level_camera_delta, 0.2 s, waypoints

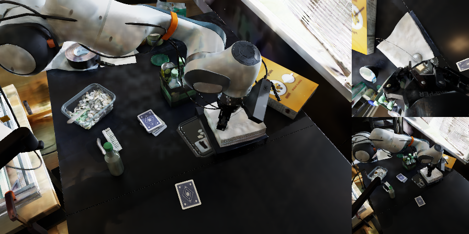R 156 721 547, 0 98 20, -33 19 -92, 58. Camera 844, 0 79 61, 100 1 0

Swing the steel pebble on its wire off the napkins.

R507522503500500499501
